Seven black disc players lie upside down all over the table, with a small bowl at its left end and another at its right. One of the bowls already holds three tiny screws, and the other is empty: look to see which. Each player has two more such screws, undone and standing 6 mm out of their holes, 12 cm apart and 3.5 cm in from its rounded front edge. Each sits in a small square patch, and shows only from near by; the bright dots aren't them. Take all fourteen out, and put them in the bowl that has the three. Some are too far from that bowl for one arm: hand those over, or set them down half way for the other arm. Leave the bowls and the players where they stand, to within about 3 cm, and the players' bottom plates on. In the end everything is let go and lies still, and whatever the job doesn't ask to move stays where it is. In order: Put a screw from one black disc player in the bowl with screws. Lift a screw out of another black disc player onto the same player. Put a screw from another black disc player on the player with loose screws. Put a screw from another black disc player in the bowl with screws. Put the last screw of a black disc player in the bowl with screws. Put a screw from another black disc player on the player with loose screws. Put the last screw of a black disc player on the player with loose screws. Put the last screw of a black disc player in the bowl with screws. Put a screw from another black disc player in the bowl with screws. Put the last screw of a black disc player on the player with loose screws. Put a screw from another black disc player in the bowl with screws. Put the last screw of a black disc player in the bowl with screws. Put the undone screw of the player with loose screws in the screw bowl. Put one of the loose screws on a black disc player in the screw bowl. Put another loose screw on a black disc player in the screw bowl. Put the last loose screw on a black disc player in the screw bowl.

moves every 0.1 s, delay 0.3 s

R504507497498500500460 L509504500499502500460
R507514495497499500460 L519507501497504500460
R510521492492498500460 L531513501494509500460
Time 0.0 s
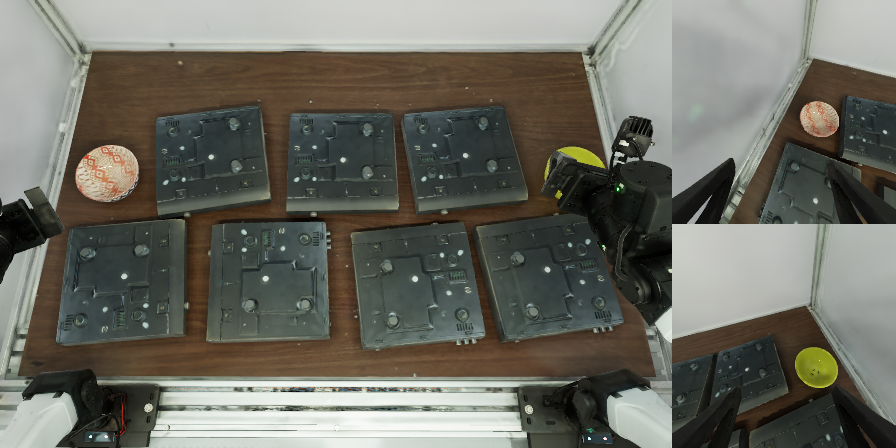C569 R595663338510547587597513482088 L385659316464565567591507542089

R512525490489497499468 L538516501491512500468
R510521490488496499475 L539519500489513501475
R508521490486495499490 L540520500488513501490
R506519491486495499500 L537516499490511501500
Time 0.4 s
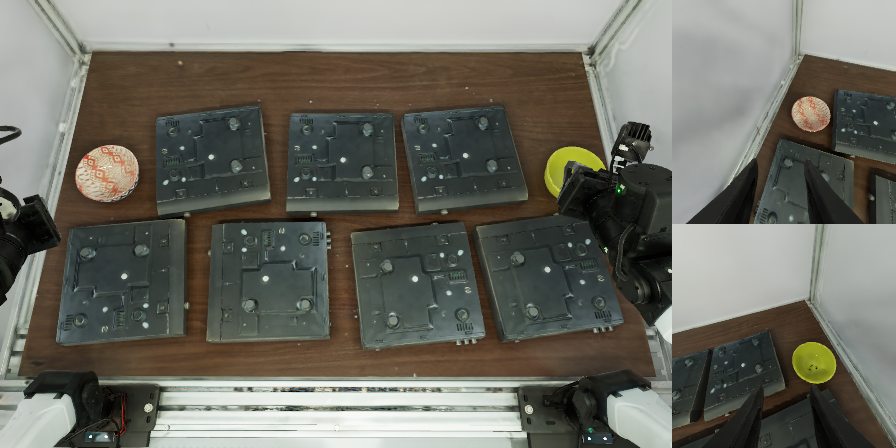C569 R597668337510552585597513481036 L392661317469567568594508534036

R505518492486495499500 L537514500490511501500
R505513494487495499500 L537511501491511500500
R505510495489495500500 L536508502492511500500
R506511495488495500500 L538505503493512500500
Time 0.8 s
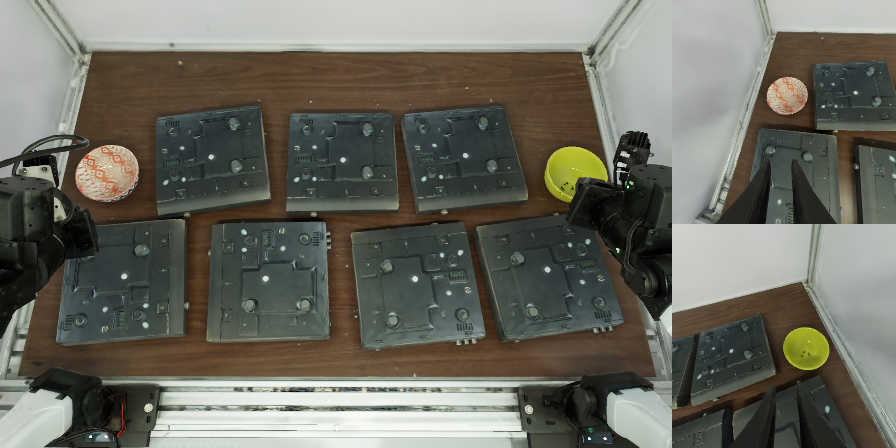C569 R600675334508563577598511482019 L405669316480575563598512516019

R505513494488495500500 L542504504493513499500
R504512494488495499500 L542504504493513498500
R504512494488495499500 L543506504493513498500
R505512495488495499500 L544506503492514497500
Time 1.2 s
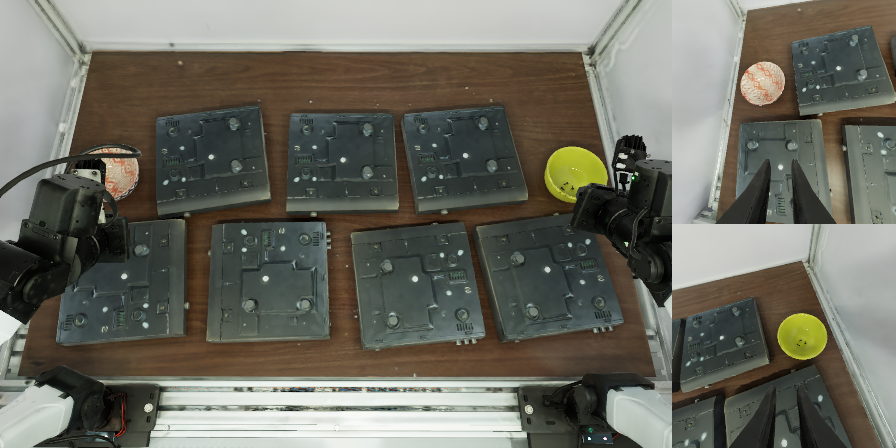C569 R603680332506572569598509483019 L416675316487582556599515501019

R505512495488495499500 L544505503493514497500
R505513495488495500500 L546506504492514497500
R504514495487495500500 L547508503492515497500
R504513496488496500500 L546507504492515497500
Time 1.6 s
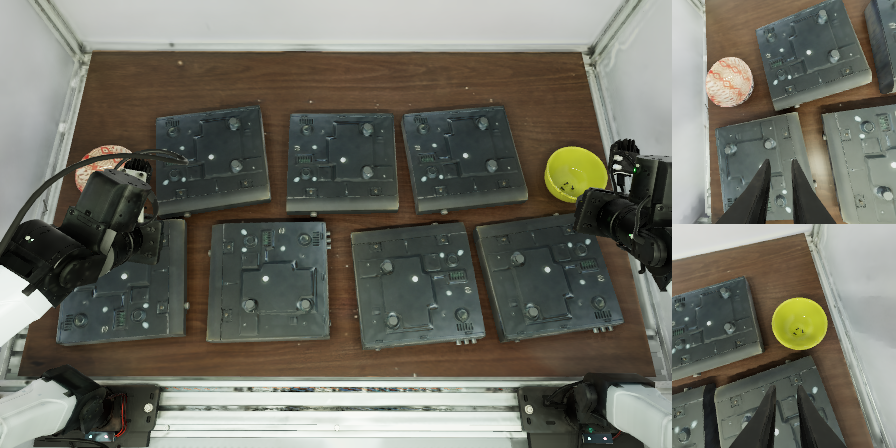C569 R604685330504580559599506485019 L428680316494587548598515486019

R503513496488496500500 L543513503492516497500
R502513495488495500500 L541516504492517497500
R503512496488496500500 L539517504493517497500
R502508497491496500500 L531509505496513496500
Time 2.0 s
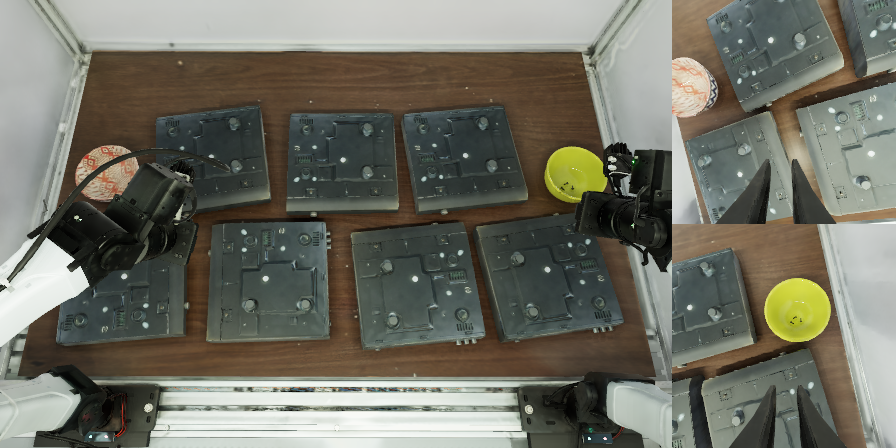C569 R606690328503587549599504487019 L440686316500592539595512472019

R502508497492497500500 L526507506497513496500
R501508497492497500500 L521505506498513495500
R501508498492497500500 L520507506497513496500
R501508498492497500500 L517508506497512497500
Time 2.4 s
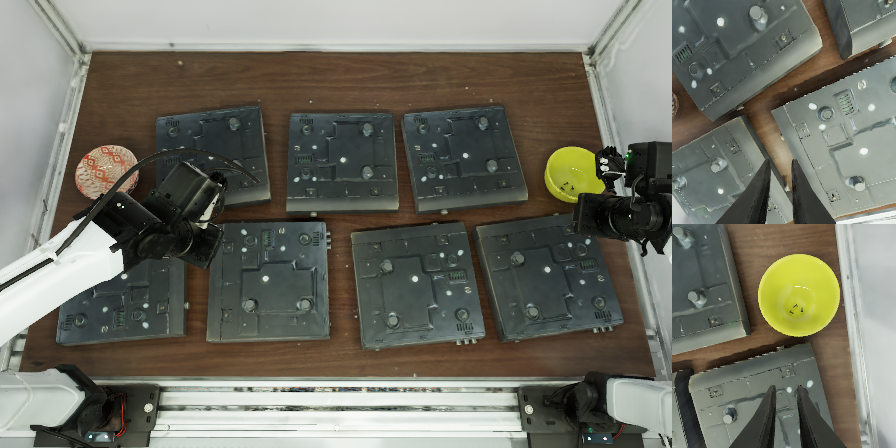C569 R607695327501592539599503490019 L447694315504596528591508460019

R501506498493497500500 L514506506497510497500
R502505498494498500500 L512503507498509497500
R501506498495498500500 L511502507499508497500
R501507498496499500500 L509501508500506497500
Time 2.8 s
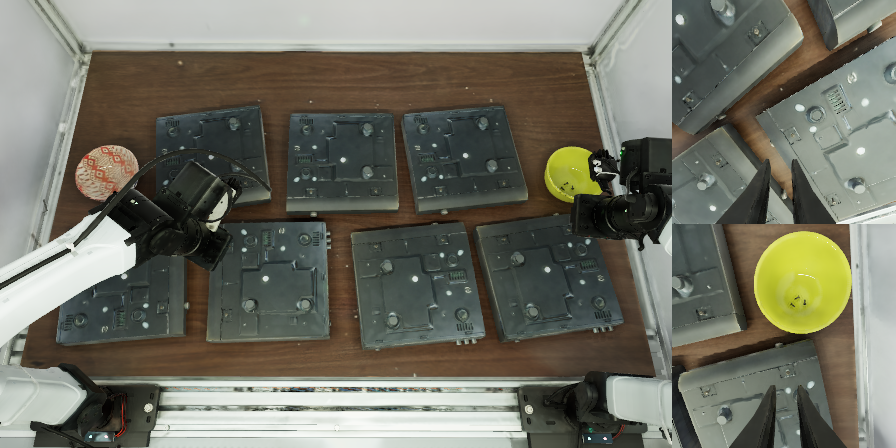C569 R607698327501595532600502492019 L451698314508597523586505450019

R501507498496499500500 L509501508500506497500
R501507499496499500500 L508501507500505497500
R501505499497499500500 L506500506500504497500
R501502500 L506498506500503497500
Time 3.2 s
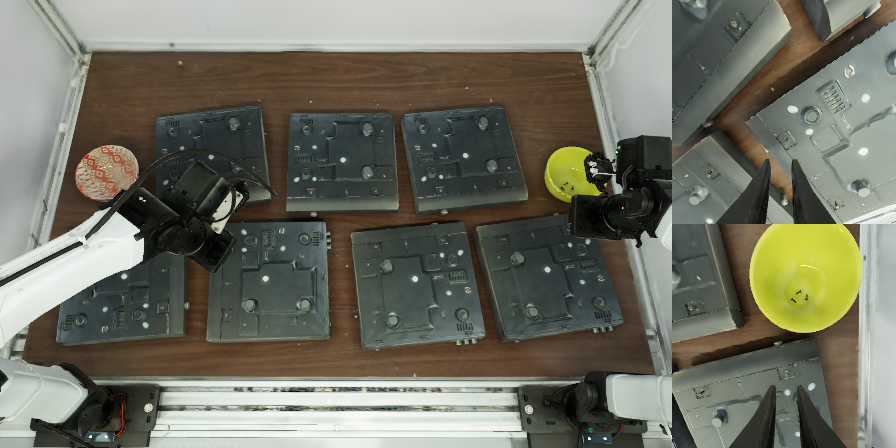C569 R607700326501596528600501493019 L452701314509598519583503445019

L505497505500502498500
R501498500 L505497505
R501498500 L505497505
R501498500 L505497505
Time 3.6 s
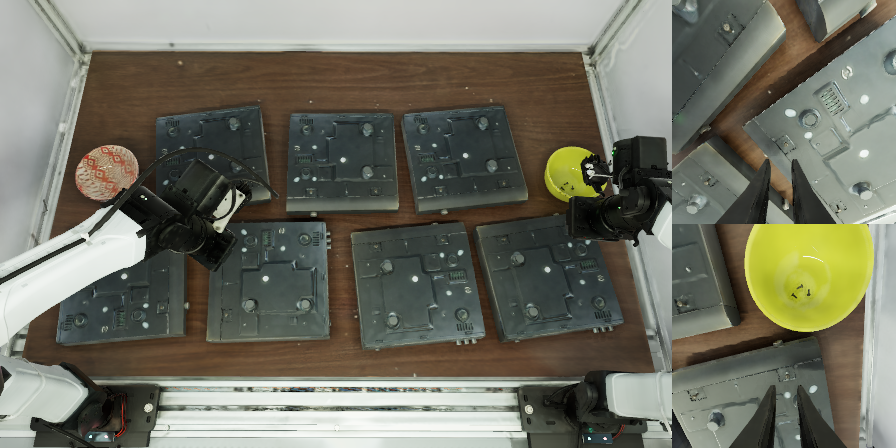C569 R607702326500597526600501493019 L452702315511598518582502442019

R501498500 L505496505
L504495504
L502497503
hold
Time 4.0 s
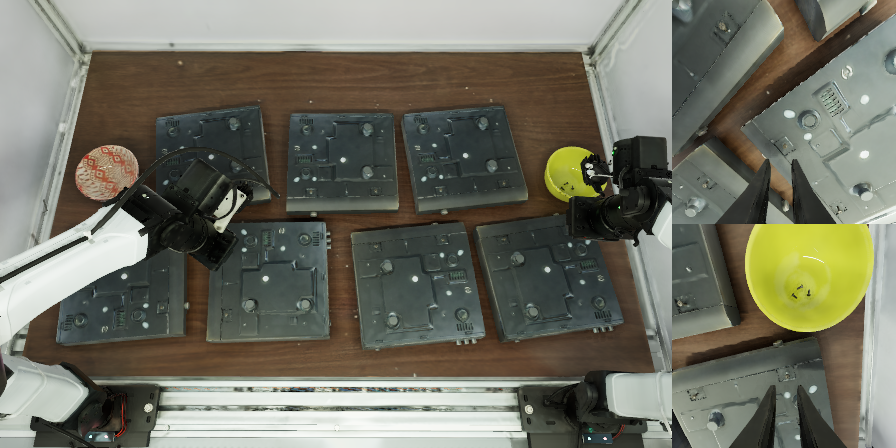C569 R607702326500597526600501493019 L453702315511598517581501442019

hold
hold
hold
hold
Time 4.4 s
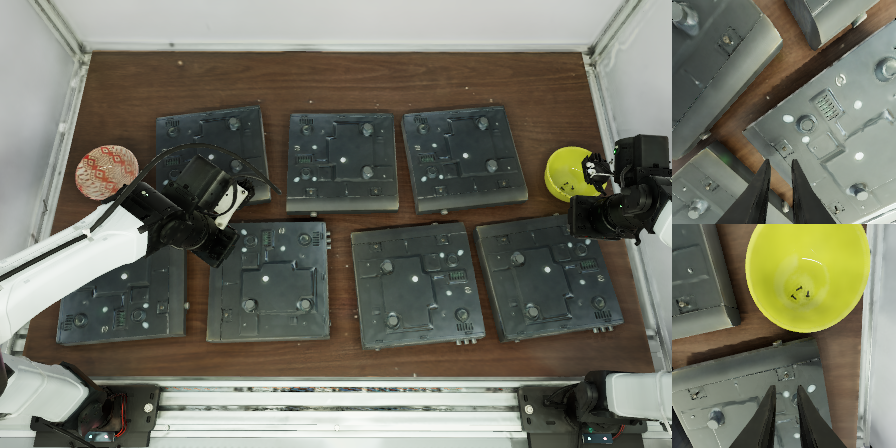C569 R607701326501597525600501494019 L454701316513598518581500441019

hold
R500506500 L501505499
R500510500 L502509499
R500514500 L503512499
R501514499 L502512499
R500515498 L500513498
R500514498 L499514496
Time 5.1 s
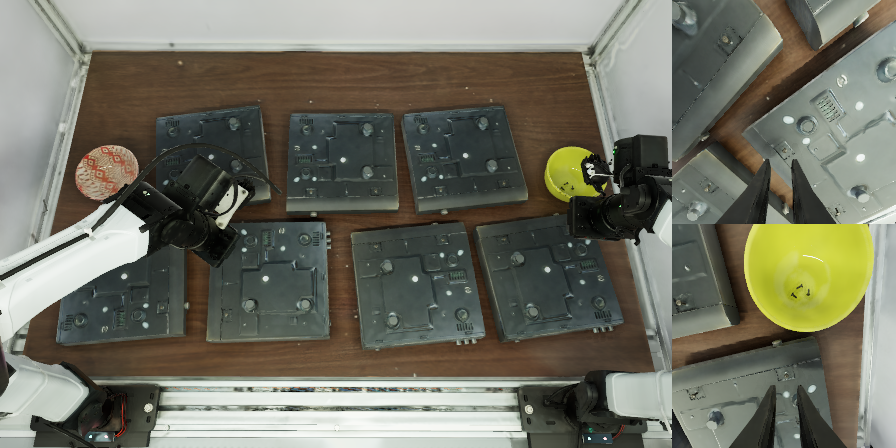C569 R607702326500597525600501494019 L454702317513598518581500441019

R500515499 L498516494
R500516498 L497517493
R500513498 L496515493
R500510499 L497512493
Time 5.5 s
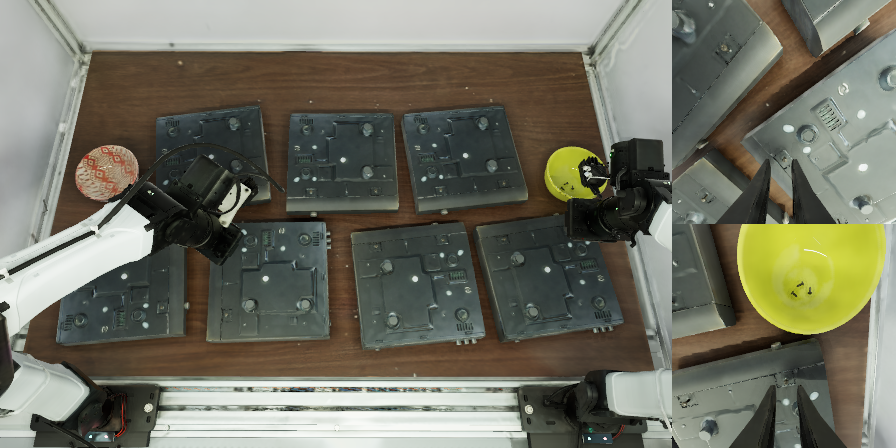C569 R607705326500597525600501494019 L455703318513597519581500441019

R500507499 L497510493
R500506499 L497509493
R500506497 L496509493
R500506497 L496509492
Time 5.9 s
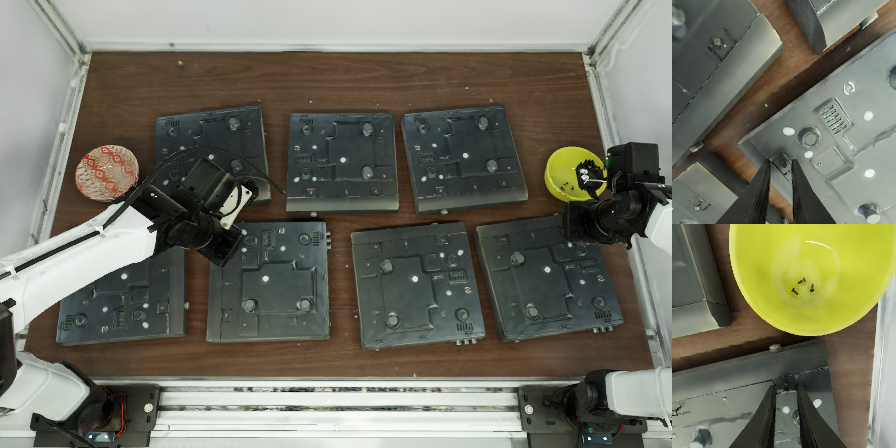C569 R607707326500597525600501494019 L455705318513597519581500441019

R499505497 L496508493
R500503499 L498505496
L500502498
hold
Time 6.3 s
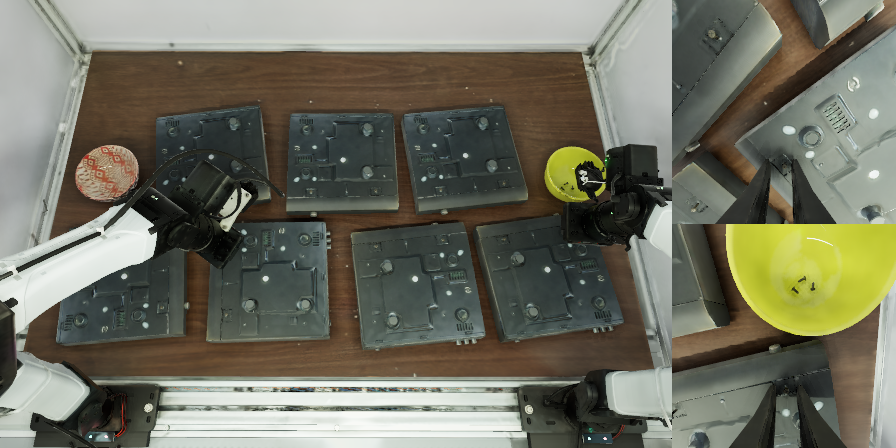C569 R607708326500597525600501494019 L454707317513597518581500441019

hold
R500501500500500500481 L500500500500500500481
R500500499500500500481 L500500500500500500481
R500500498499500500492 L500500499500501500492
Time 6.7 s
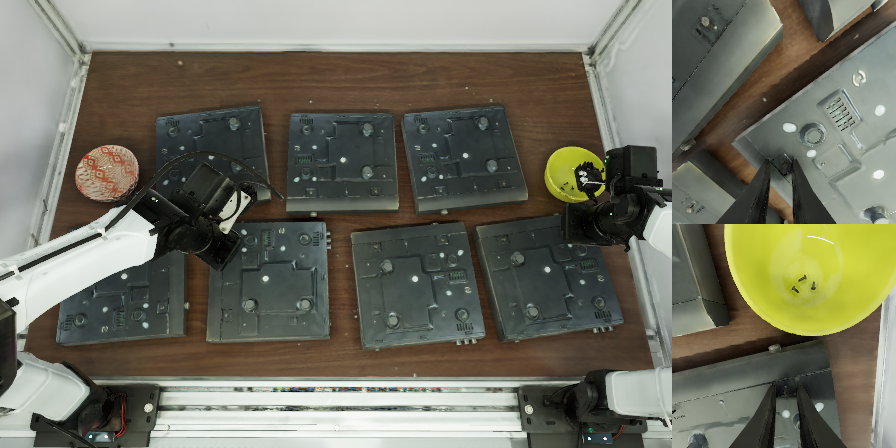C569 R607708326500597525600501494019 L454707316512598518581500442019

R500500498
R501500498
R501501498
R500500498
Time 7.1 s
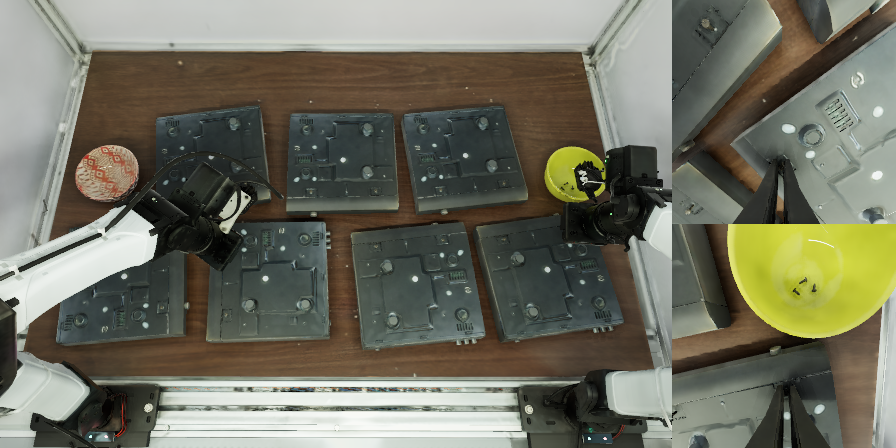C569 R607708326500597526600502494004 L454708316513598518581500442004

R500500498
R500500498
R500500498
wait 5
R500488498 L499488499
R500476498 L499476499
R500468499 L499467499
R500463500 L500459501
R500464504504500499496 L501459502
R500466506506500499496 L503462504
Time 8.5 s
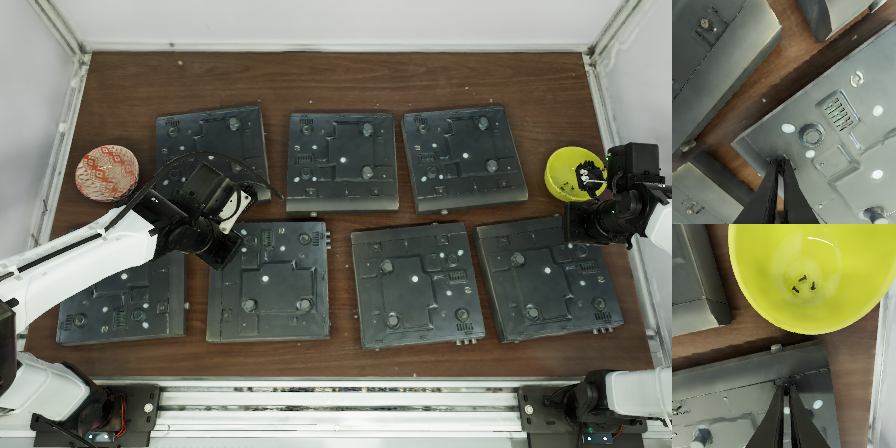C569 R607707325500597523600502494004 L454707316512598518581500441004

R502471516506499499496 L510470498
R504475525506498500496 L518474492502502498496
R507479540507496500496 L529477486502505498496
R509487548505494500496 L536478483503506497496
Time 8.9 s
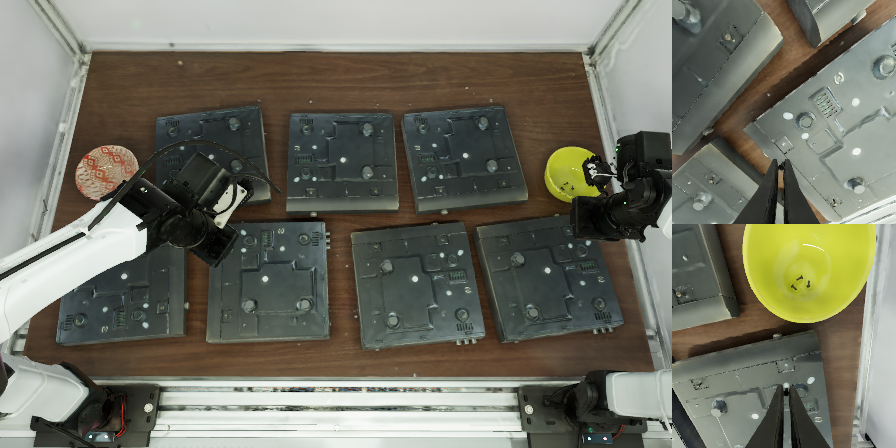C569 R607700324499598520600502494004 L453700315511598516581501441004

R509494551504492500496 L539480483503507497496
R508495553504491500496 L540484483503507497496
R505494542506492500496 L530486490503504497496
R504501539506492500496 L529494491502504497496
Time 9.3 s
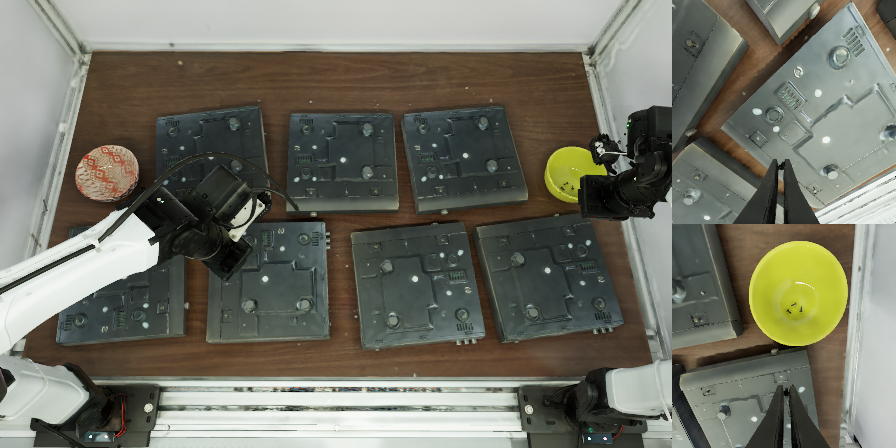C569 R610696333499598521600501497004 L461698308512598514575500433004

R503508535506492500496 L528501492502504498496
R504509535506493500496 L528503494502504498496
R503512531507494501496 L525507499502504497496
R502509527509494500496 L519509505502503496496
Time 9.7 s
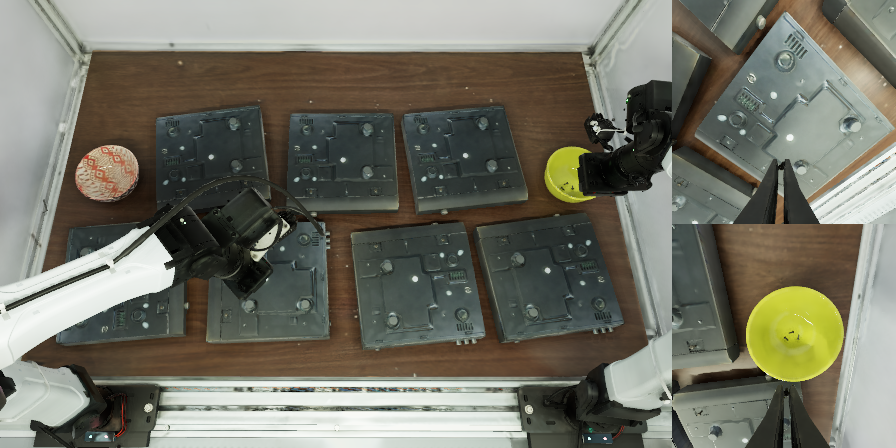C569 R612698343498598519600501504004 L470696301514598513568500426004

R501506525510494500496 L514510508503503496496
R500506523510495500496 L512512505502503497496
R499507519508496501496 L509512503501504498496
R499508516507497501496 L509509504501503498496
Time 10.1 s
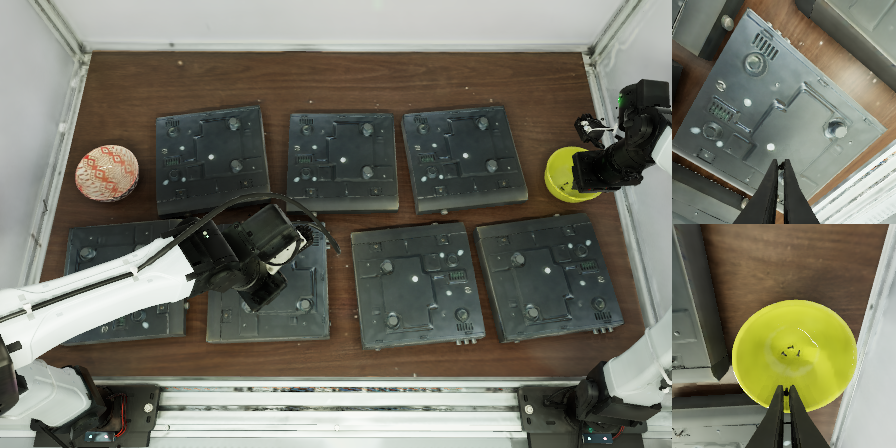C569 R613705347496598517600502509004 L475700298515598513563500422004

R499507514506497501496 L508508504501503498496
R499507513506497500496 L508508504501503498496
R499506512506498500496 L507509504501503498496
R499506512506498500496 L507508504500502498496
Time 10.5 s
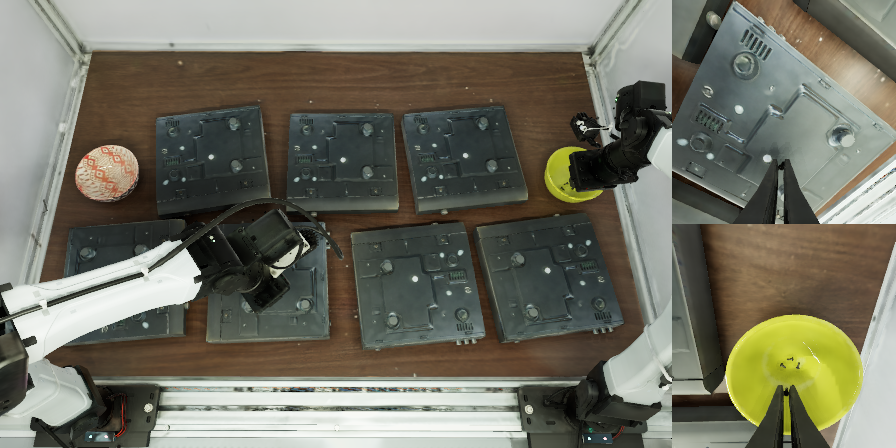C569 R613708349495598519599502513004 L475704298515598513560501420004

R499503512507499500496 L507505503
R499500512507499500496 L507502504
R499498512506499501496 L506500503
R499496512506499501496 L506500503
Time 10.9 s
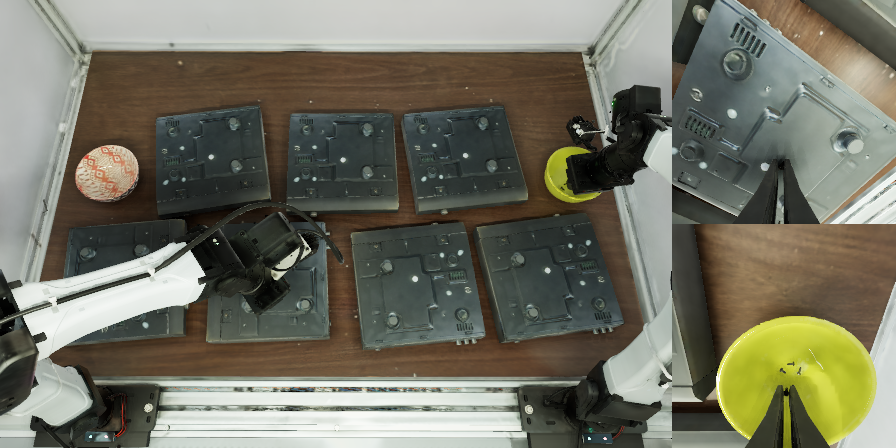C569 R613710350495598519599502515004 L476707298515598513558502419004

R499496512506499501496 L505500503
R499496512506500500496 L505500503
R499496511506500500496 L505500503
R500497509505500500496 L504499503
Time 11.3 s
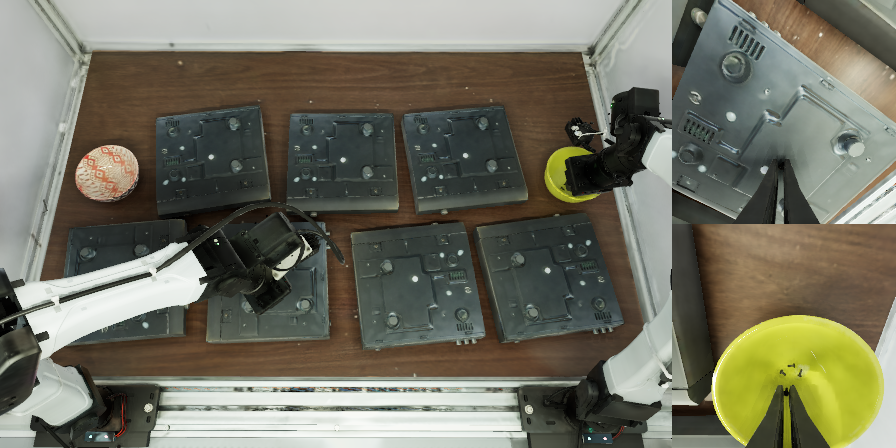C569 R613711350495598519599502515004 L476707298516598513558501418004

R499498505 L504499503
R499498501 L503499503
L503499502
R499498499 L502499502
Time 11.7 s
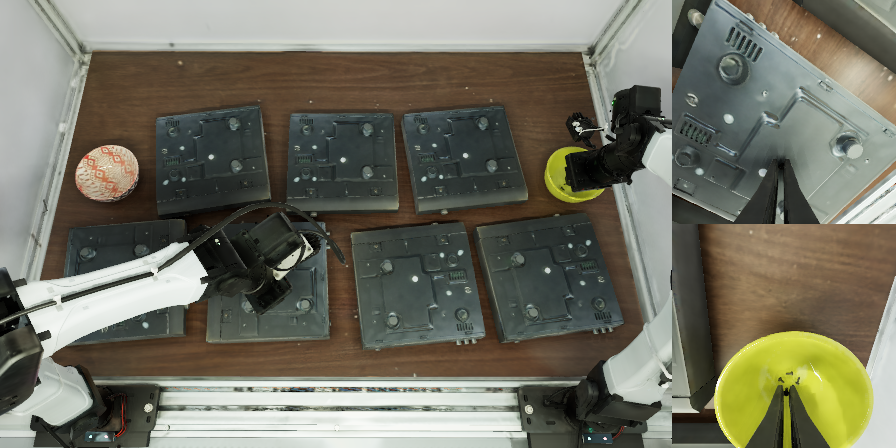C569 R613711353494597524599502516004 L477707298517598513558501418004

R500497500 L502499501
R500497500
R500497500
R500497500
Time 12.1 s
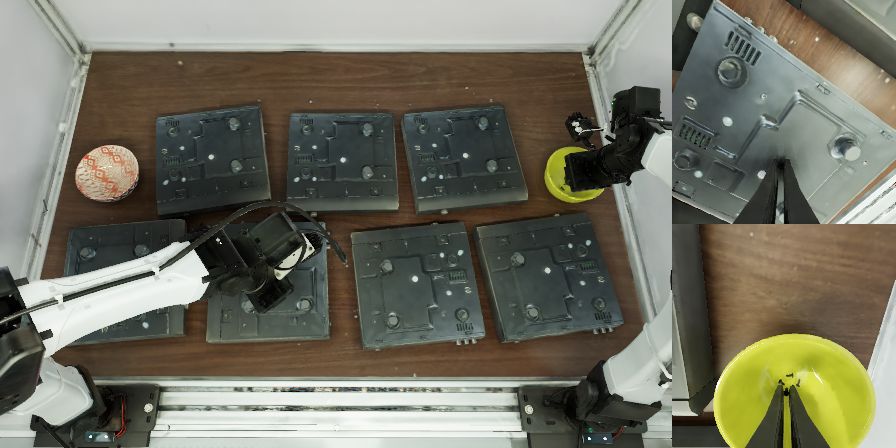C569 R613711353494597524599502516004 L477707298517598512557500418004

R500497500
R500497500
R500498500
R500498500500500500514 L500499501501500500514
R500497500500500500514 L500499501501500499514
R500498500500500500512 L500499501501500500513
R500498500
R500498500 L498499500
R500498500 L498499500
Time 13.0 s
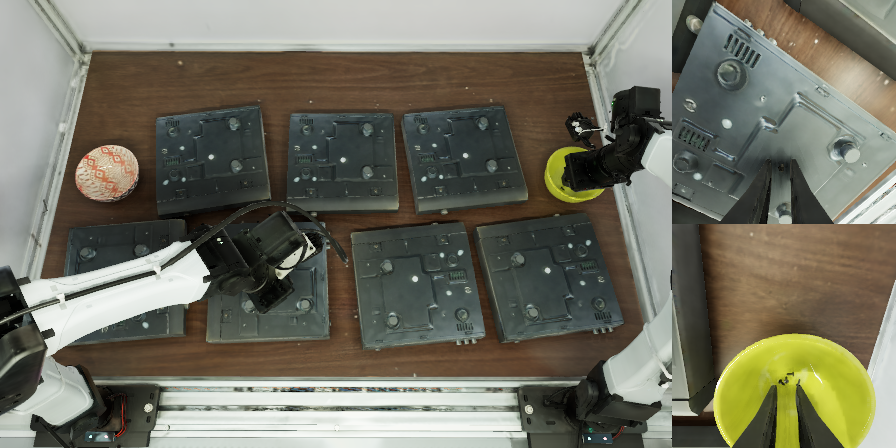C569 R613711353494597524599502516017 L478707299518598513557500418017

R500486500 L498488500
R500474500 L498477500
R498466501 L498469500
R496463502 L498464500
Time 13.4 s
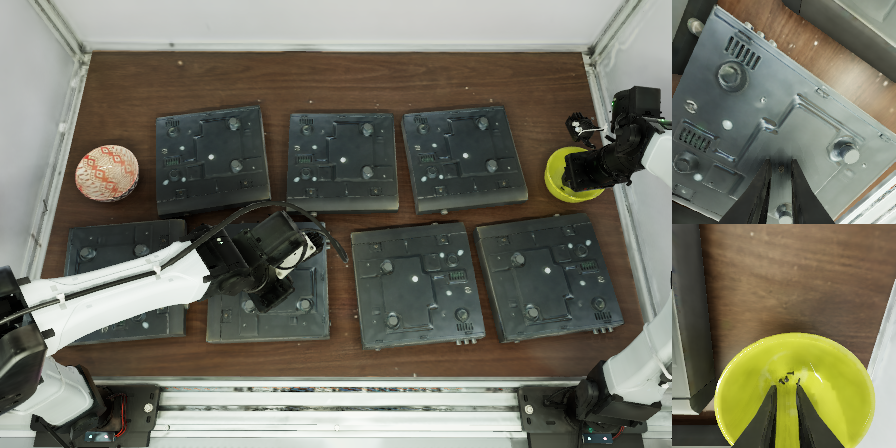C569 R613711352494597524599502516017 L478707299518598513557500418017

R488470499 L493466505501499500500
R483478496498499500500 L489470512500497500500
R474487494497499500500 L484477523500494500500
R470491495 L480483533500492501500
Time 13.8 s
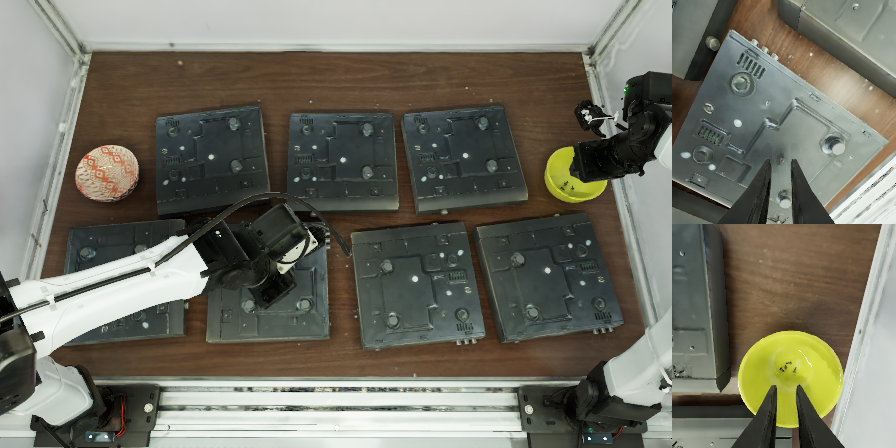C569 R613701353495596526599501516017 L479701300518598513557500418017

R471494496 L479490538500491501500
R473496498500501499500 L480495539499491501500
R481498499 L484502528498494502500
R483501499 L484504528497494502500
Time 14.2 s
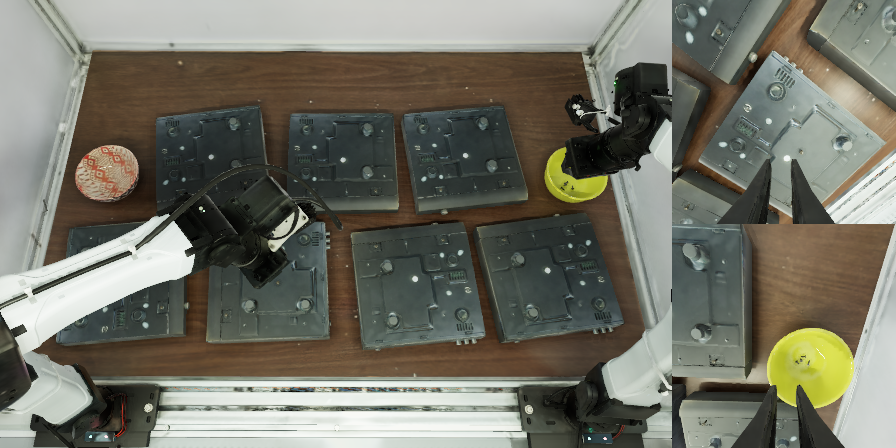C569 R605696352493597524598503518017 L475695308518597516564500423017

R482504498499502498500 L485503529498494501500
R485505498 L489501526498495501500
R481507497 L486501530499493501500
R481508496499501498500 L485502532498493501500
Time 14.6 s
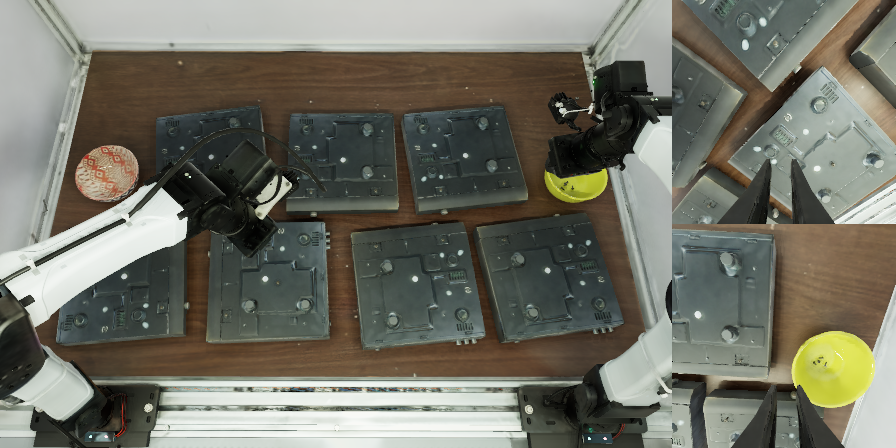C569 R598694351491596525598504519017 L470695320516597517571501430017

R485509496 L487501527498494501500
R483510497 L485503530498493501500
R484509499 L485504528498493501500
R485508501501501497500 L487504526498494500500
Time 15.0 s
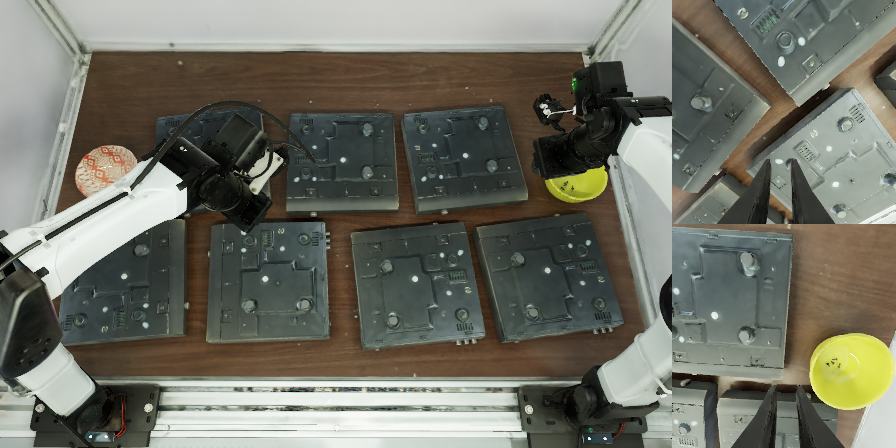C569 R591695350491597524598504521017 L467695331514597519577501436017

R485511501 L488507523498493500500
R488512502501501497500 L490508517498494501500
R491514502501502498500 L493508514498495500500
R493514502501502498500 L494507512498495500500
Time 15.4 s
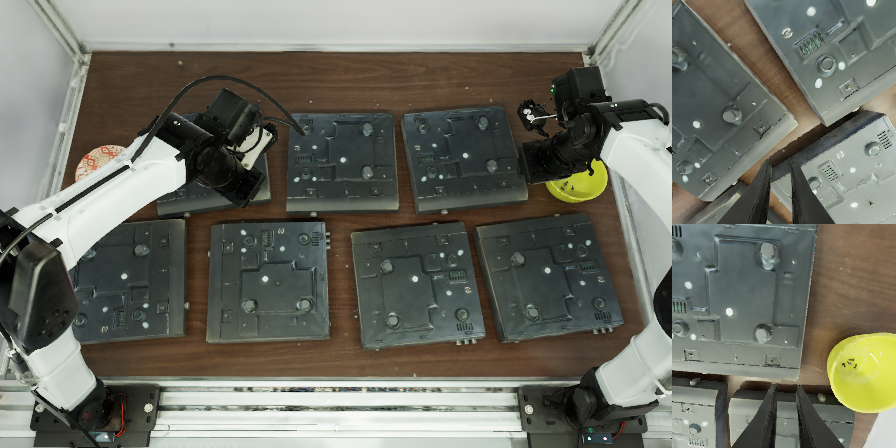C569 R585696349491597523598504522017 L463697341513597520582501443017

R495514502501502498500 L494506510499495500500
R496515503501501497500 L496505508499495500500
R497516503501501497500 L498506505500496500500
R498517503501501497500 L499507505500496500500
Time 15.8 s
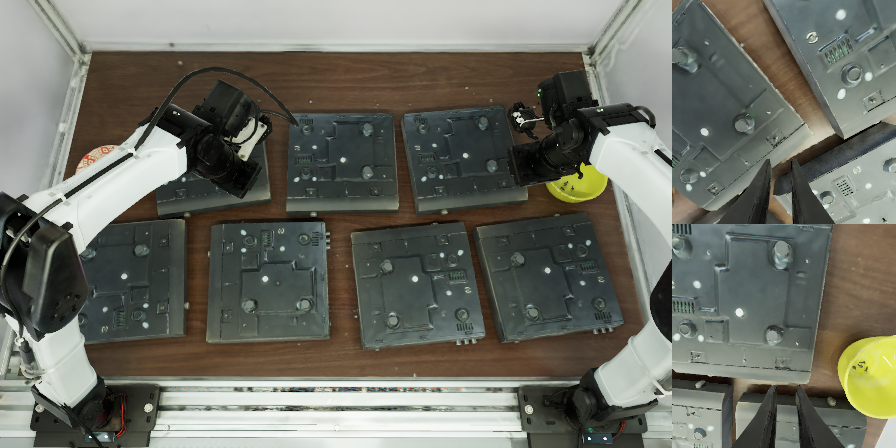C569 R582698348491597523598504522017 L460700345511598519585501447017

R499519503 L498508506501496500500
R499519503 L498509505500496500500
R500516504 L497508504500497500500
R500515503 L496507502500497501500
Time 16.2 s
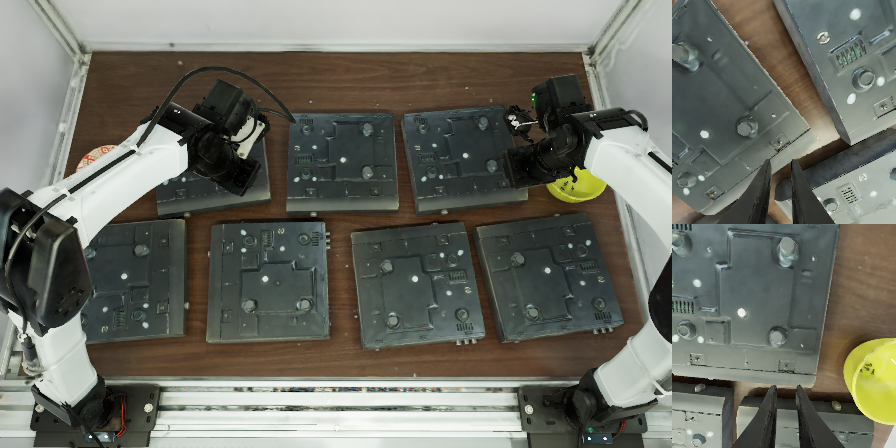C569 R581699348491597524597504522017 L460701347511598519586500449017

R500514503499501497500 L496505501
R501514502499501497500 L496505500
R501514501498501497500 L496505500
R501514501498501497500 L496505499
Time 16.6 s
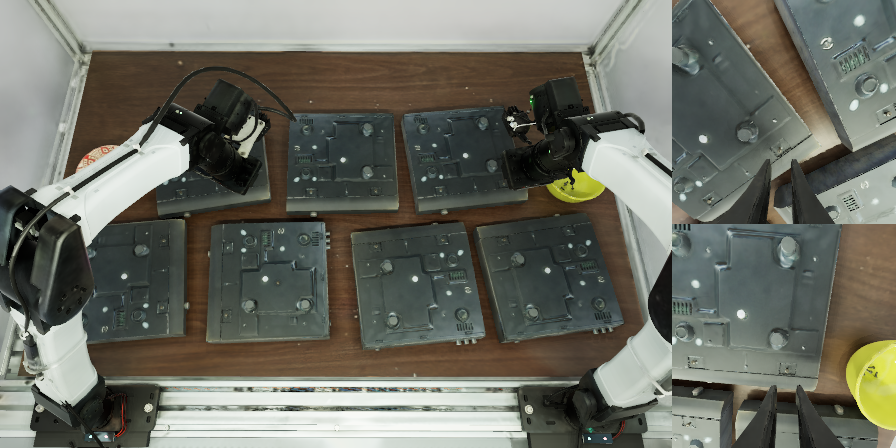C569 R580700349491596525597504522017 L460702348512597520587500450017

R501514501498501497500 L496505499
R501512500 L497505499
R501507500 L497505498
R501502500 L498504498
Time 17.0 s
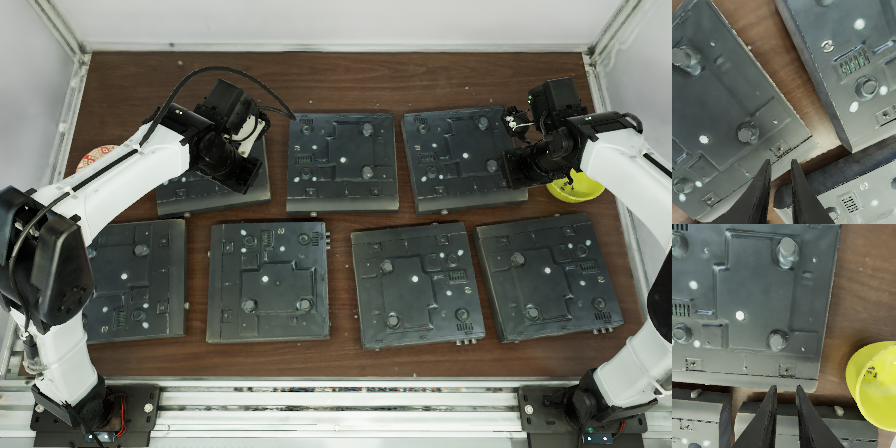C569 R580702349492597525598502522017 L460702348511597520587500451017

L499502499
L500500500
hold
hold
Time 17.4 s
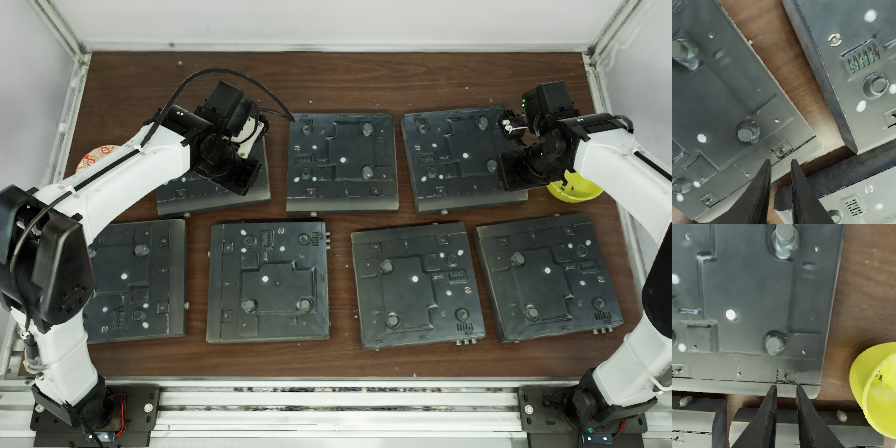C569 R581704349494597524598501521017 L459703348510598520588500452017

hold
R500504499 L500503500
R500507499 L499507499
R500509499 L499510499
R499508500 L499510498
R499508501 L501508500
R499508501 L501508501
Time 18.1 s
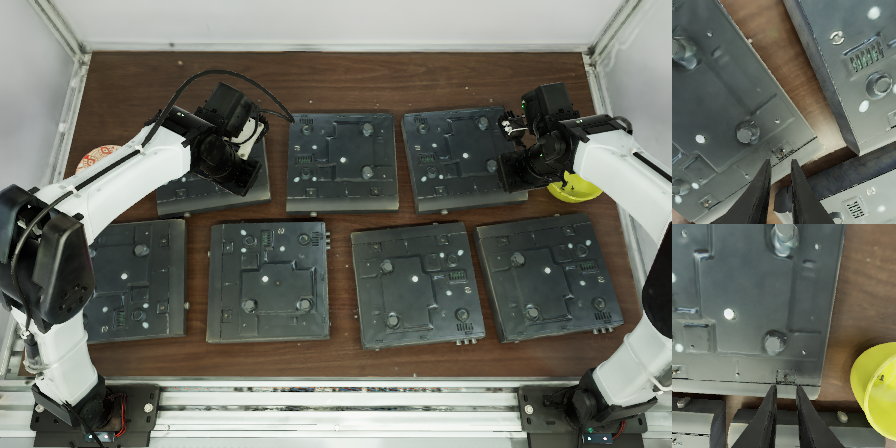C569 R581705349494597524598501521017 L459704347510598519588500452017

R499509500 L501509501
R499508501 L501509500
R499506501 L501506500
R499503501 L501505500
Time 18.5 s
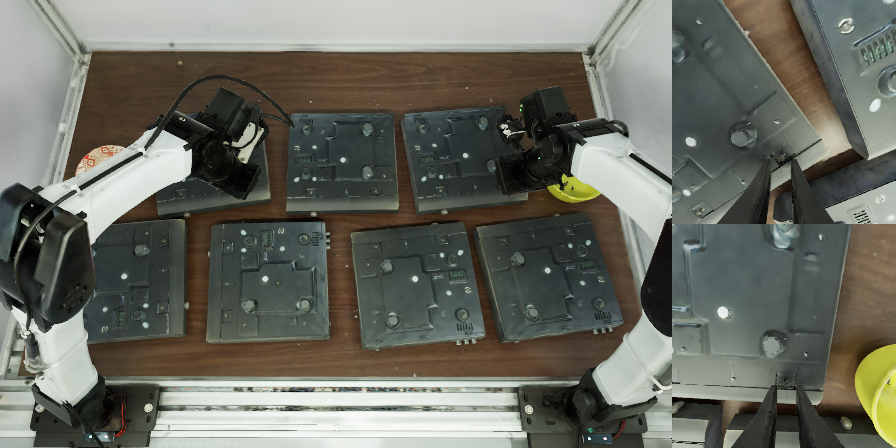C569 R581707348494597524598501521017 L459707347510598519588500452017

L501505500
L500505499
L500505499
L500505498
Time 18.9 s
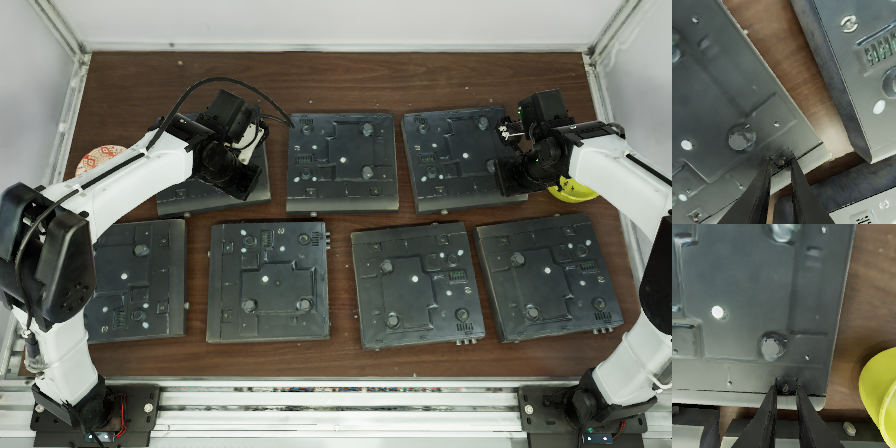C569 R581708349494597524598501521017 L459708347510597520588500452017

L500505498
L500505498
L500504498
L500505498
L500505498
L500505498
L500505498
L500505498
L500507498
L500506498
L500507498
L500507498
L500507498
L500507498
L500507498
L500507498
L499507497
L499507497
L499507497
L499507497
L499506497
L499506497
